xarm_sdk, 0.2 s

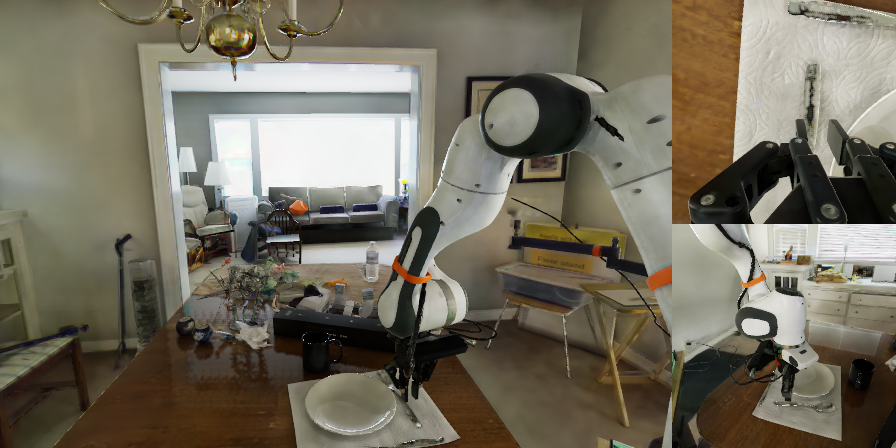R 464 -172 53, 0 0 -100, 54 84 0, 25. Camera 138 536 611, 60 -78 -18, -79 -61 -1
arm.set_servo_cartesian([464.4, -172.0, 52.9, -179.8, 0.1, 147.6])
arm.set_gripper_position(241)

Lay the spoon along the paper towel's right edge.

arm.set_servo_cartesian([477.4, -181.7, 19.8, -179.9, 0.0, 147.7])
arm.set_gripper_position(239)
